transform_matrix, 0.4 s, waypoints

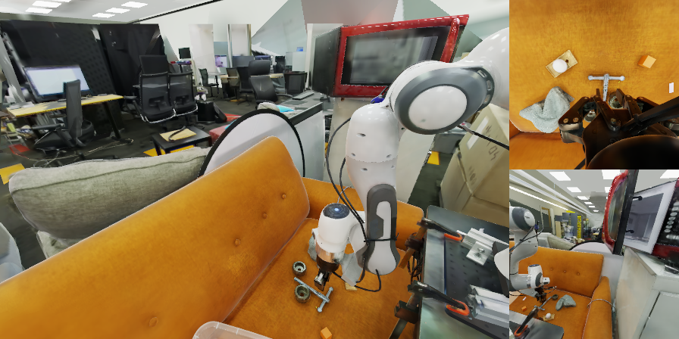R 417 101 143, -2 0 -100, 5 100 0, 42. Camera 318 593 884, 55 -67 -49, -79 -61 -4
matrix: -0.998 0.052 -0.018 0.417 0.052 0.999 -0.003 0.101 0.017 -0.004 -1.000 0.143; gripper: 0.042

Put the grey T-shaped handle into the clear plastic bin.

matrix: -0.998 0.066 -0.002 0.423 0.066 0.998 -0.002 0.107 0.002 -0.002 -1.000 0.070
